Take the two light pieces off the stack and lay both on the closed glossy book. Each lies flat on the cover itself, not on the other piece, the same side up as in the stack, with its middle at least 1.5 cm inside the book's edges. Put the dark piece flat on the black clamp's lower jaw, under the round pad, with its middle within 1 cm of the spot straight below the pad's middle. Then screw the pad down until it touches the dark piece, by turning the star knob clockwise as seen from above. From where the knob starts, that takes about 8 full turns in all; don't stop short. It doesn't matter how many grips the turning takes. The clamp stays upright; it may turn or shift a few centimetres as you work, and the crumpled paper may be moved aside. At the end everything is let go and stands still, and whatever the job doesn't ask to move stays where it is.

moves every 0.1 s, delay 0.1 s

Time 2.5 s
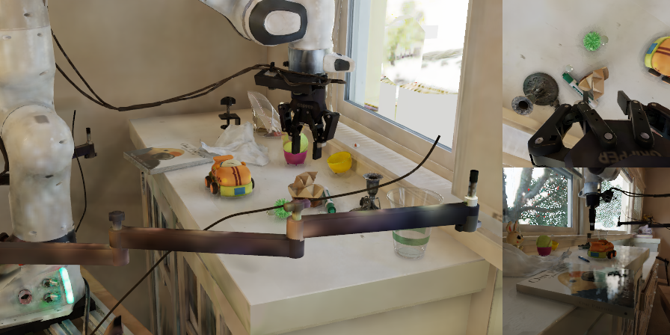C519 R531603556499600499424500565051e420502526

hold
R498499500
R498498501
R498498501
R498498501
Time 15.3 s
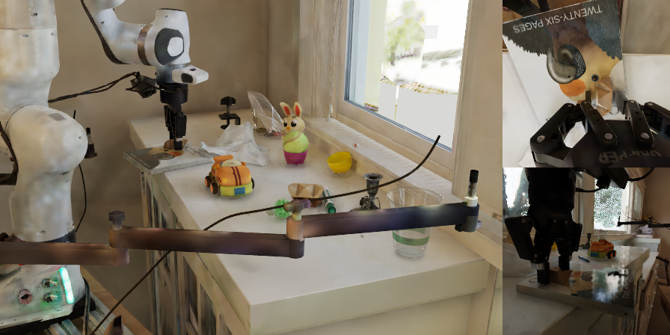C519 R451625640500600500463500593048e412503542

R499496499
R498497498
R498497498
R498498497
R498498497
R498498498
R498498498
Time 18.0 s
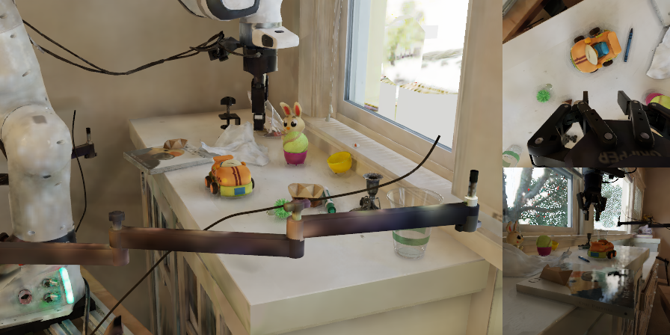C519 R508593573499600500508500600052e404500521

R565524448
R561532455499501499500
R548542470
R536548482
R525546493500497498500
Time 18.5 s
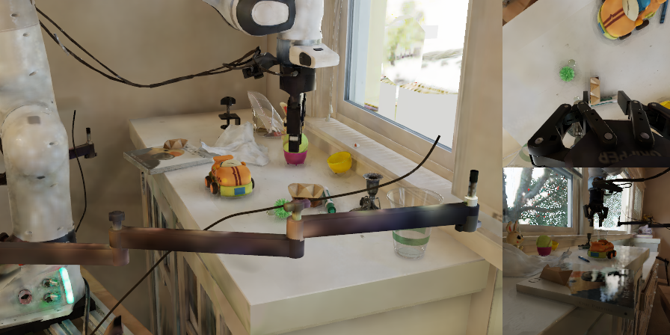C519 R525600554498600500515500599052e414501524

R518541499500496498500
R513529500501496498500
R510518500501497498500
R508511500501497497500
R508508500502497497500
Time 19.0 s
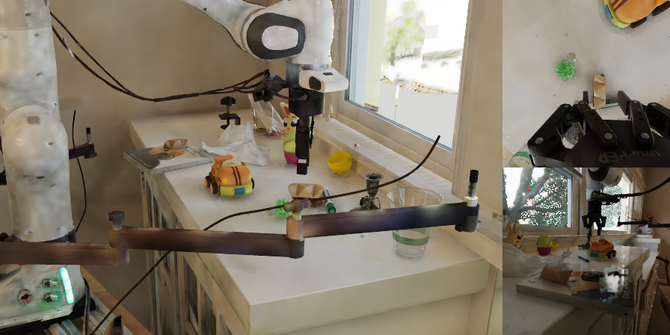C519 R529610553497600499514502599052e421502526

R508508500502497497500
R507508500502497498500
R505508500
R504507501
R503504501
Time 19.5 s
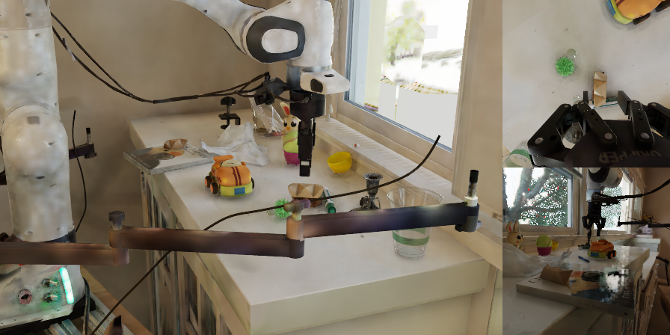C519 R530611553499600500512500599052e422502526

R501502502
hold
hold
hold
hold
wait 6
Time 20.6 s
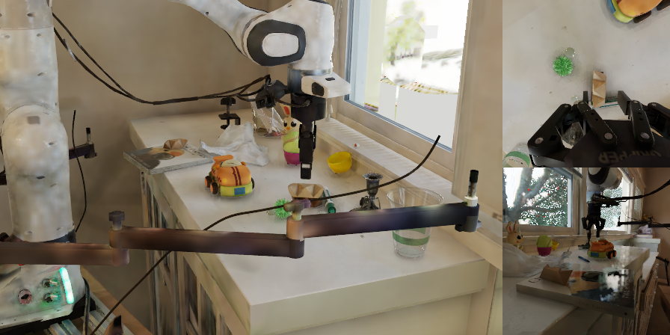C519 R531612553500600500511500599052e423502527

hold
R500507499
R500516498
R500524498
R499530499
R499529499
R499526499
R499517500
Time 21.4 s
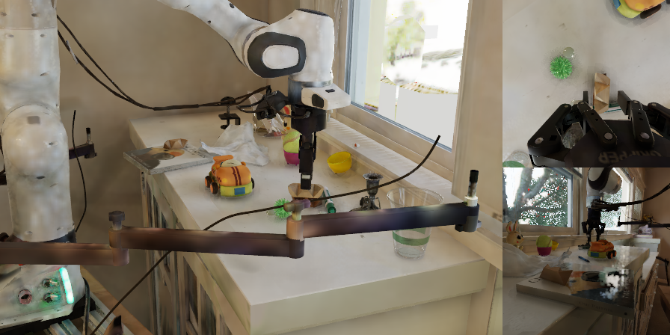C519 R531619553499600500512500599052e425503528

R499510500
R499506500
R499504500
R499504500
R499504500
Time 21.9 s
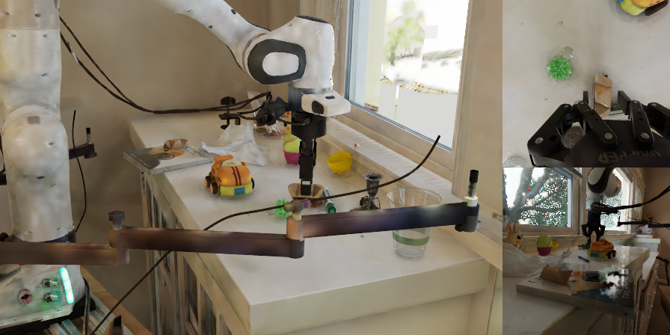C519 R531621553499600500512500599052e426504528

R499503500
R500502500
hold
hold
hold
R500500500500501500460
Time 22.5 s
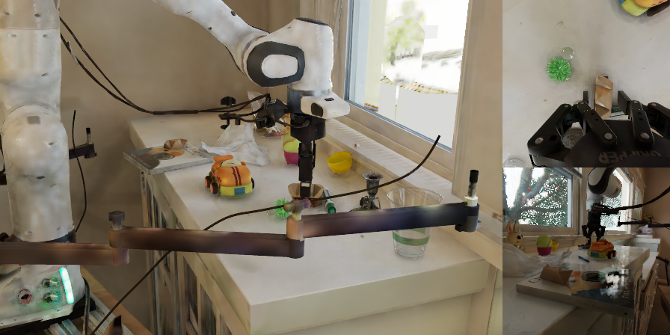C519 R530622553499600500511500599052e426504528

R500500500500501500460
R500500500500501500460
R500500499499501500460
R500500499499501500469
R500500499499501500477
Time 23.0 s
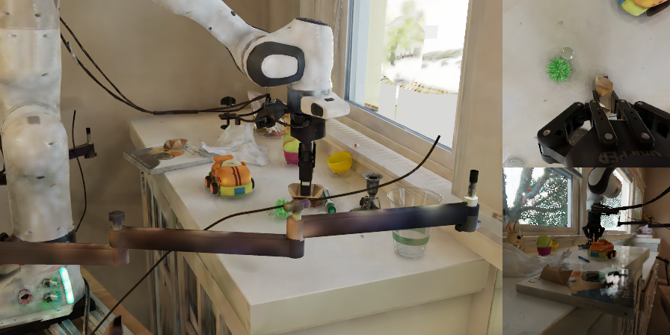C519 R530622553499600501511500599023e426504528

R500500499499501500477
R500500499499501500477
hold
hold
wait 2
R500486499
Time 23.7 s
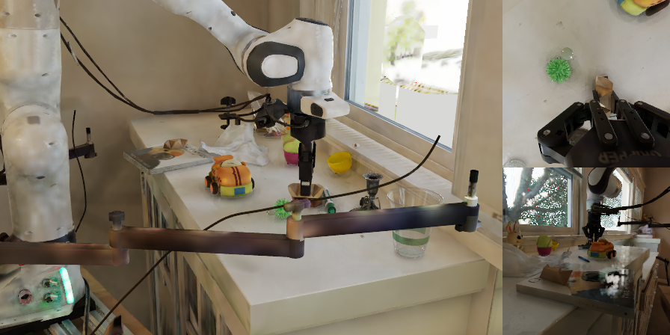C519 R530622553499600501512500599023e426504528

R500472499
R495449504
R488429508
R469424525
R452427539
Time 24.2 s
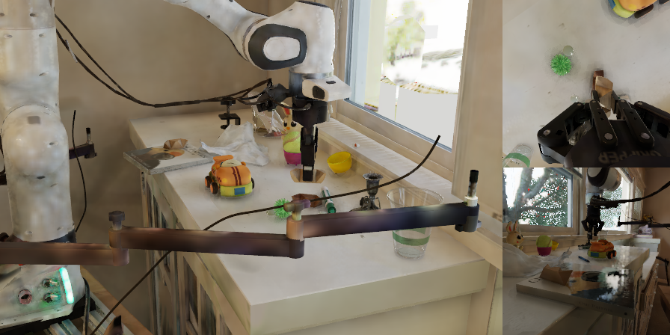C519 R531611554500600500513500599023e422502527

R436448553
R426466559
R420484560
R418494558
R419498557500501501490
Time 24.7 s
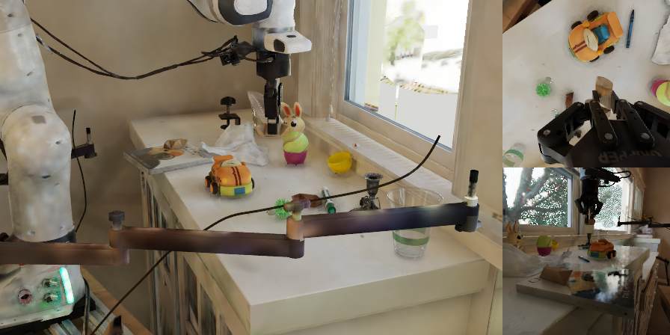C519 R511595577501600500512500599023e407500523

R419498556
R420497557
R421496559
R423498559
R425501559
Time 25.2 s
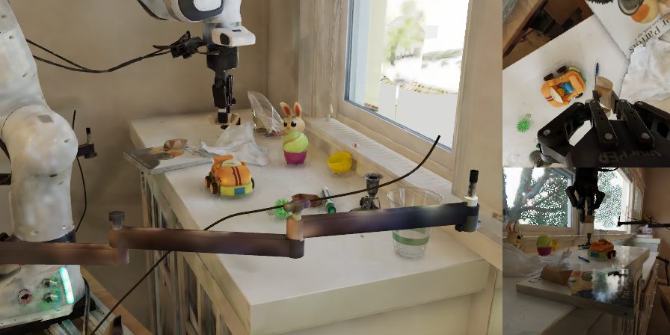C519 R483596601501600499513501599023e398500522

R433512552
R441521547
R459533533
R474542523
R487542512501502502490
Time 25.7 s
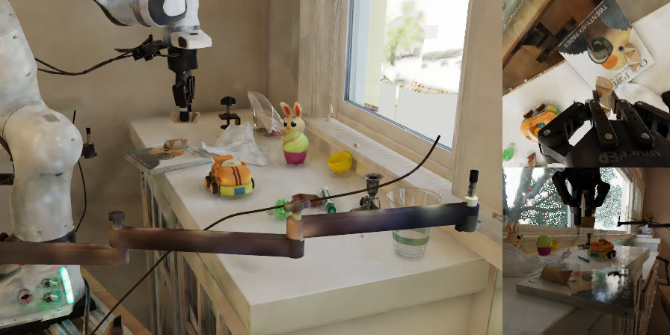C519 R460602619502600499512501599023e396500524

R494537506501502502490
R497523504
R498511503
R499502503
R499498503
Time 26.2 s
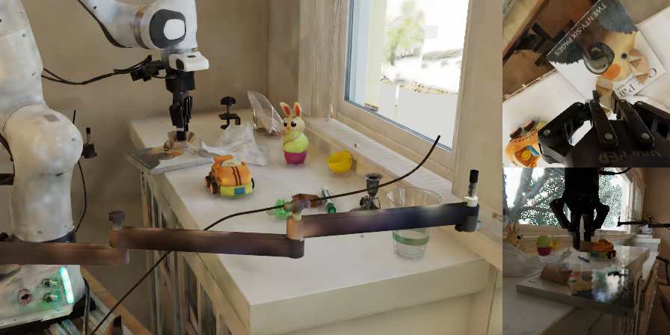C519 R458613621500600499514501599023e400500528

R498497502
R498498502
R499498501
R499498500
R500498499
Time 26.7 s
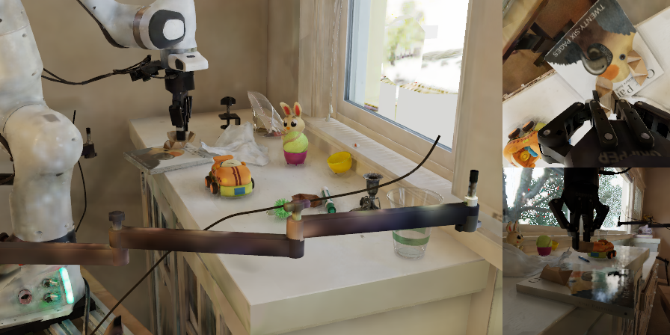C519 R458613622501600499514501599023e400500528

R500498499
R500498499
hold
hold
hold
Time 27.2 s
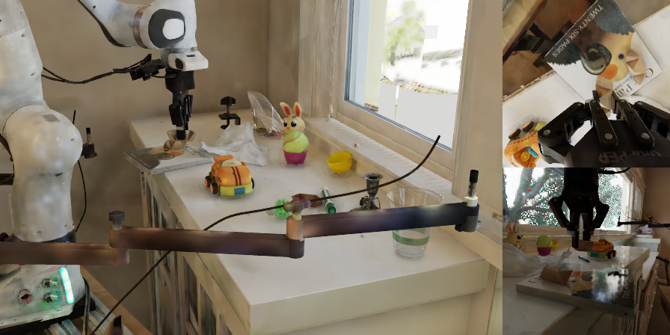C519 R458613622500600500515500599023e399500528

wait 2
R499510499500498501490
R499520499
R499527500
R500532502
R501530504
R502526504
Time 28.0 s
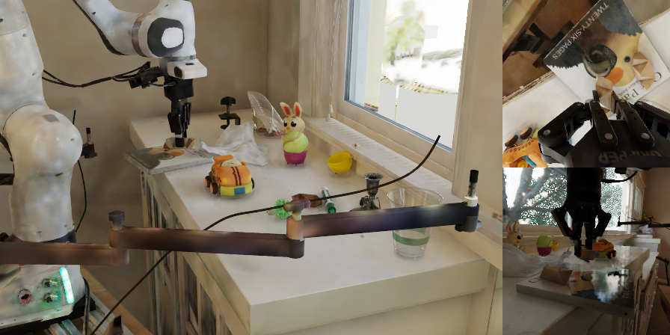C519 R457619621500600500514500599023e400500529

R503518504
R503512504
R503507504
R503505504
R503505504
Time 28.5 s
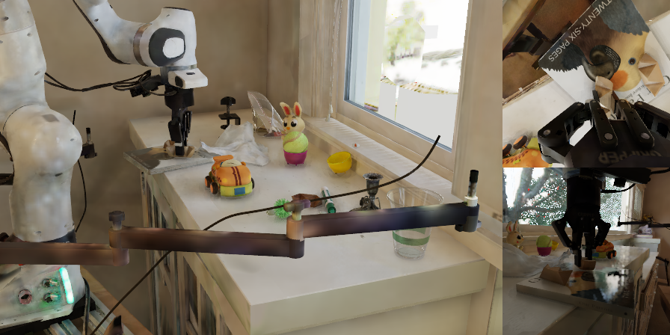C519 R457623621499600500514500599023e403500531

R503505504
R503505503
R503504502
R503502501
R502500501
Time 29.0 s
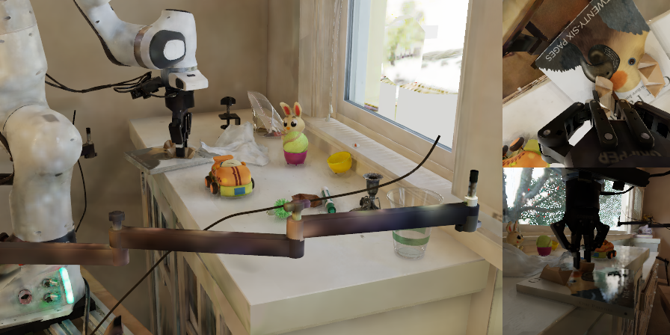C519 R457624621499600500514500599023e403500532

R502500501
hold
hold
hold
R500500500500500500522
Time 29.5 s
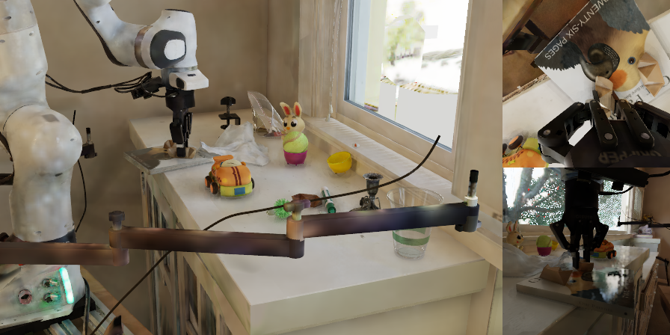C519 R457624622500600500513500599023e404500532

R500500500500500500522
R500500500500500500522
R500500500500500500516
R500499500500500500507
R500498500
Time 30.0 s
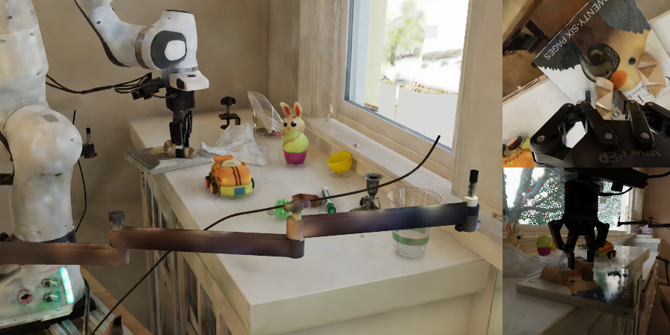C519 R457625622500600500513500599045e404500532

R500498500
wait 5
R500485498
R500471498
R503448494
R505429489
R519424472499500498500
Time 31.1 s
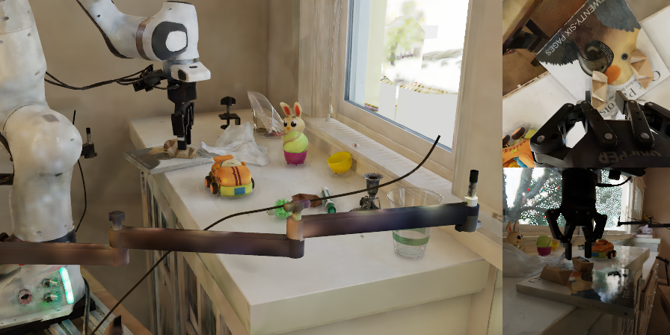C519 R459620623500600500513500599045e403500531

R531427458500500496500
R545449441499501493500
R555468430498501489500
R559487426496501486500
R559498424496501484500
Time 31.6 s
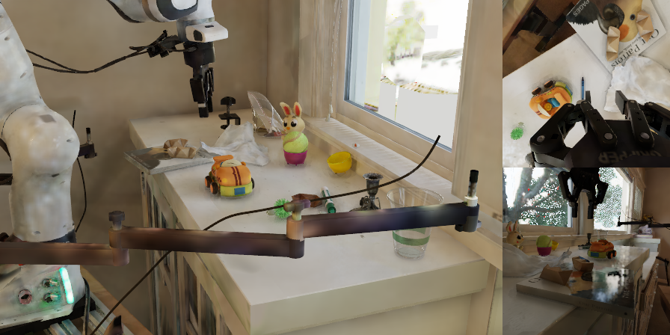C519 R477595607510599499514499599045e392500520

R559503427497500482500
R559504428498500481500
R559503429498500481500
R560502429498500481500
R559507431498499483500
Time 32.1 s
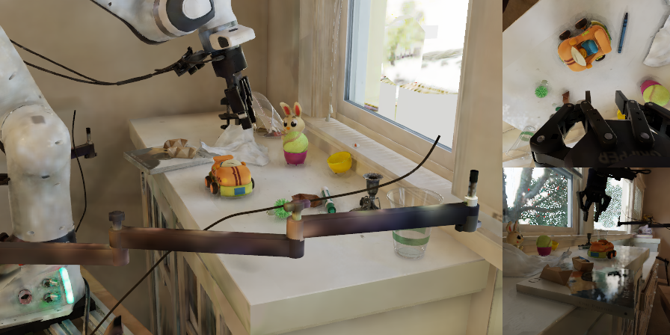C519 R501594582530595494516501599045e388501518

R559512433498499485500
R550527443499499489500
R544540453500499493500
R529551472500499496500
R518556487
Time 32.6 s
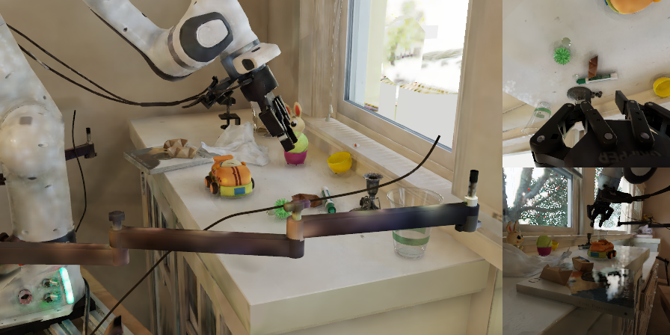C519 R525600555549587491517501599045e392500521

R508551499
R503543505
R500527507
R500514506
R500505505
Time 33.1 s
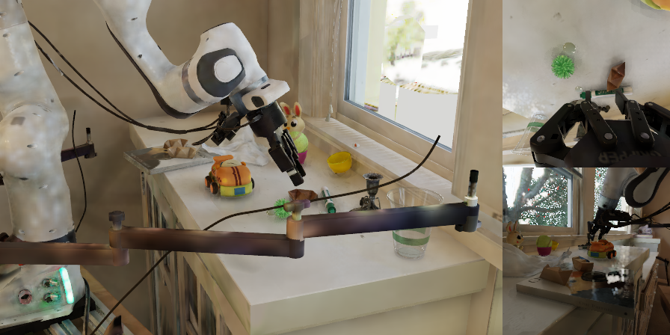C519 R528616552549587491515502599045e405500525

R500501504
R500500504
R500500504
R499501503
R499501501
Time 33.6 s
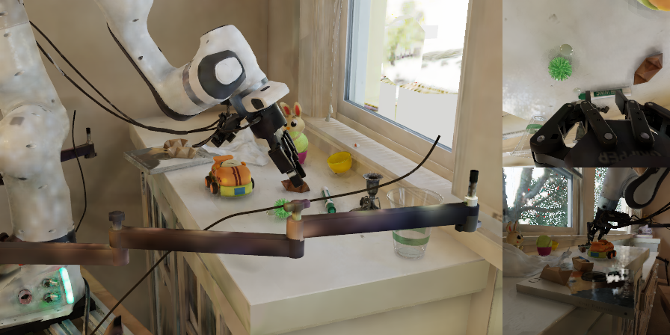C519 R528616553549587491516501599045e406500525

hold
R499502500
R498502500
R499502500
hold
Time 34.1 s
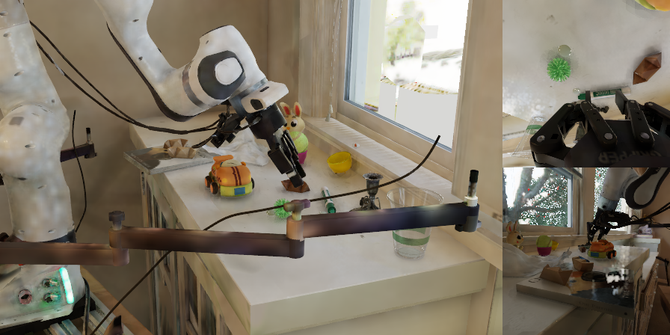C519 R528617553550586492516500599045e406500525

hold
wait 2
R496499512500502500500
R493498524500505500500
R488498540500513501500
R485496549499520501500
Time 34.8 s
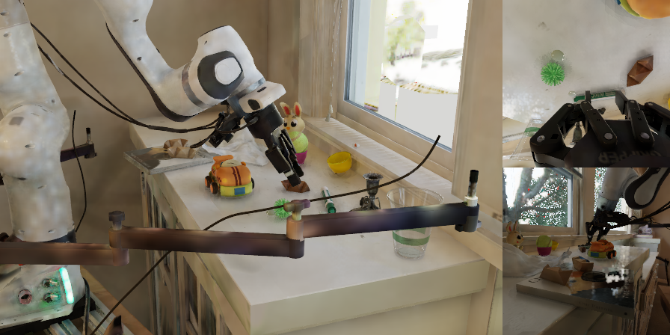C519 R527617556550586492517498598045e406500526

R487496550498519501500
R489497549498516500500
R494506534498511501500
R499514520498507501500
R502519508498504502500
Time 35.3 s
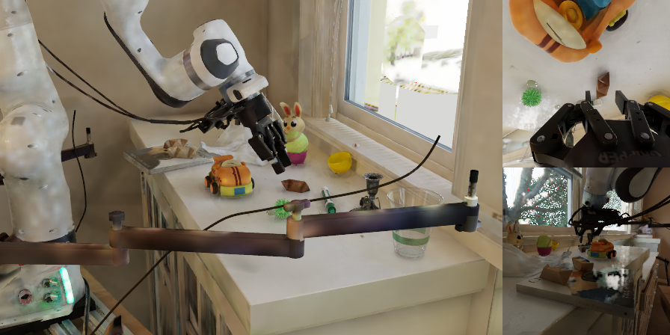C519 R520617575548586484536498593045e407500530

R503522502498503502500
R504520501498502501500
R504517501
R505513501
R505509501
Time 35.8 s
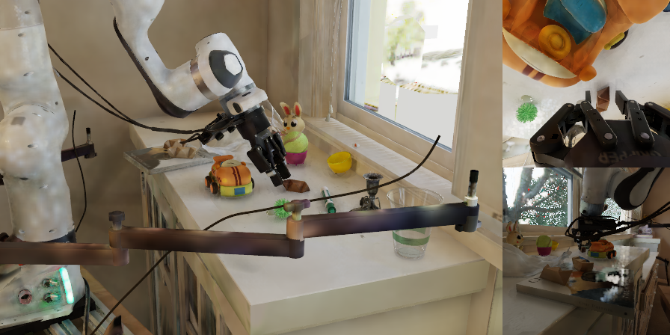C519 R520625576546587481538499592045e414501531

R505504502
R505501502
R505499503
R504498502
R504498502
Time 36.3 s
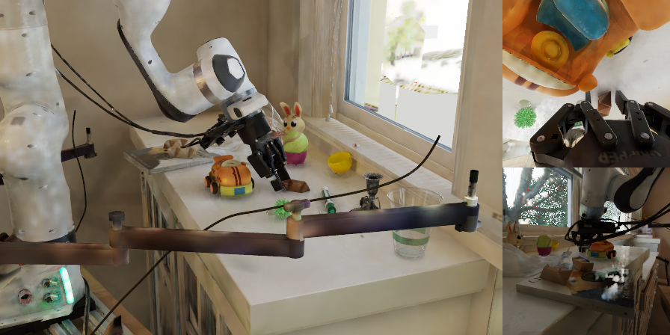C519 R520628575546587481539500592045e416501532

R504498502
R503499502
R502499501
hold
hold
hold
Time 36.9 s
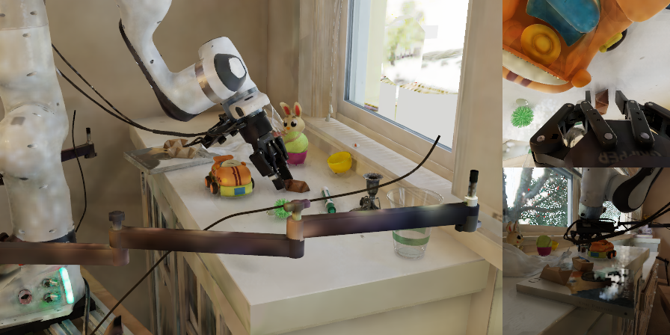C519 R521627576546587481539499592045e417502532

hold
hold
R499500499499500500460
R499500499499500500460
R499500499499500500460
R499500500499500500466
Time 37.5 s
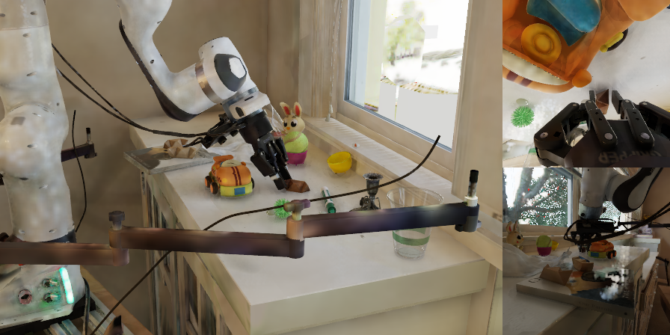C519 R521627576546587481539499592029e417502532

R499500500500500500476
R500499501500500500479
R500499501500500500479
R500499501500500500479
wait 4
R500486500
R499472500
R498448501
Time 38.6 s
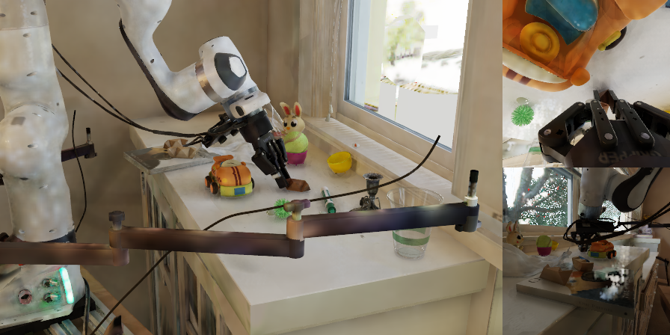C519 R521626576546587481539500592020e415501532

R496428500
R487415511499495500490
R478410520499492499490
R463425539500487500490
R453442553500483500490
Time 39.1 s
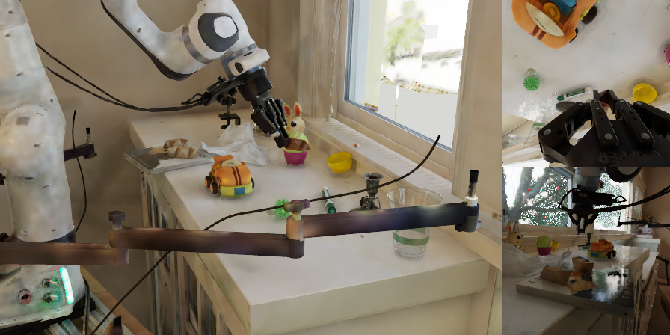C519 R519601583547586482537500593020e401500529

R446467563500479501490
R444485569499476501490
R444496572499474502490
R445500572499473502490
R448500574500473502490
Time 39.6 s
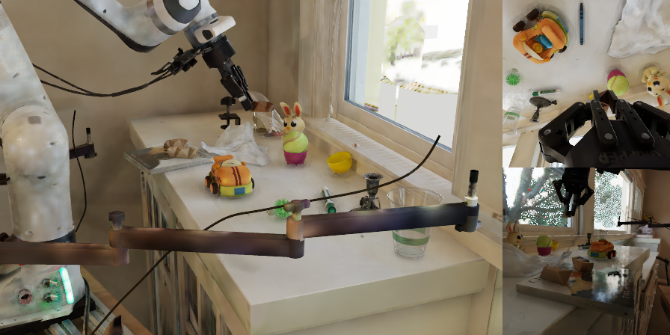C519 R498590609551586495511500599020e391501526

R450500577501473501490
R452501580501475501490
R453503582501477502490
R457503579501481502490
R462503576501485502490
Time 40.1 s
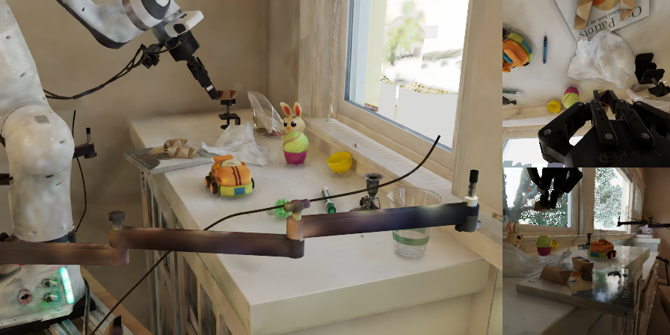C519 R476589636550586509481501598020e392501528

R470503565501490501490
R476503557501495502490
R482503545
R487502537
R494501525
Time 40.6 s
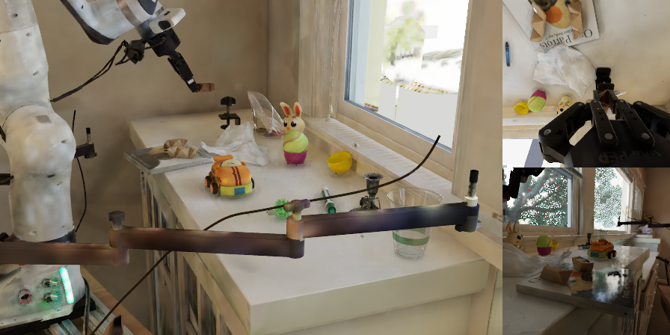C519 R462590657548586515469500595020e400501536

R499501515
R503501508
R504501504
R503501502
R503500502
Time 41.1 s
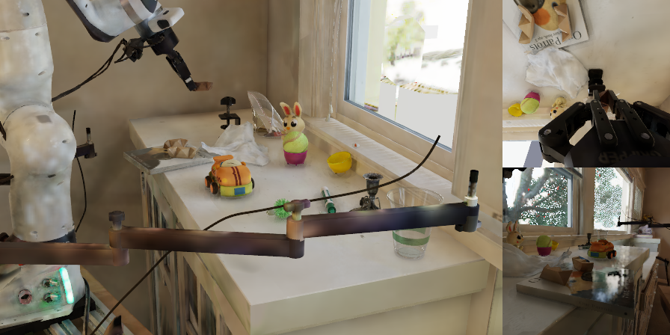C519 R461590661547587515469500595020e404502539

R503500502
R502500501
hold
hold
hold
